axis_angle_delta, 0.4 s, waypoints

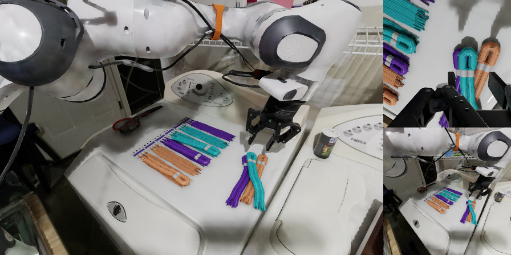R 621 -336 84, -14 26 -95, 42 -86 -30, 48. Camera 194 -488 446, 59 58 -57, 66 -75 -8

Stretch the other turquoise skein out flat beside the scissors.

position: 2.3 2.8 -5.4; rotation: -0.77 -0.58 0.26 1.5; gripper: 4.9
